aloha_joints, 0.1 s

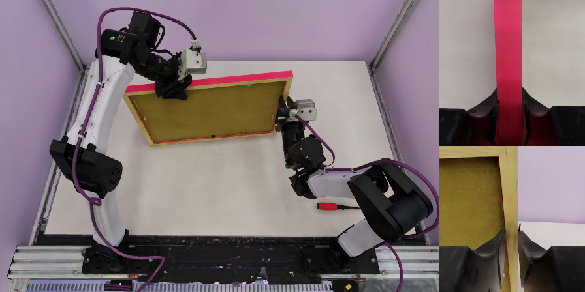R joints 33 88 27 79 28 -9, 386 -156 250, 96 6 28, 6 -100 1, 14. L joints -17 110 128 -82 36 63, 374 117 300, 17 -67 -73, -99 -8 -15, 19. Camera -178 16 968, 50 1 -86, 0 -100 -1
[-0.302, 1.923, 2.234, -1.427, 0.629, 1.107, 0.22, 0.571, 1.540, 0.480, 1.383, 0.488, -0.158, 0.16]

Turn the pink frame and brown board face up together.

[-0.299, 1.864, 2.112, -1.310, 0.609, 1.136, 0.00, 0.560, 1.597, 0.508, 1.429, 0.475, -0.170, 0.00]
